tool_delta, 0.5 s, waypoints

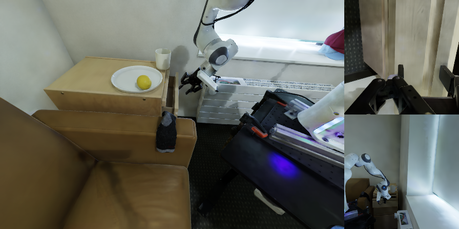R 96 467 661, -60 80 1, -80 -60 1, 57. Camera 423, 4 72 69, 100 -6 0

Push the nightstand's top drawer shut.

R483536536498498502499
